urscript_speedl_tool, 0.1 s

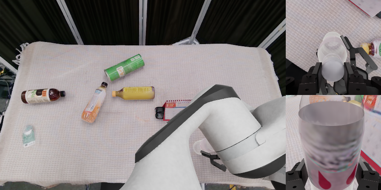R 267 757 76, -84 38 39, 43 1 90, 55. L 267 606 79, 0 100 0, 81 0 58, 27. Camera 867, 1 93 36, 100 -1 0

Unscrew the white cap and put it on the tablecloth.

speedl(in_tool([-0.005, 0.018, -0.001, 0.00, 0.00, 0.00]), a=5) # right
rq_move(210) # right
speedl(in_tool([0.007, -0.032, -0.089, 0.02, 0.01, 0.08]), a=5) # left
rq_move(255) # left
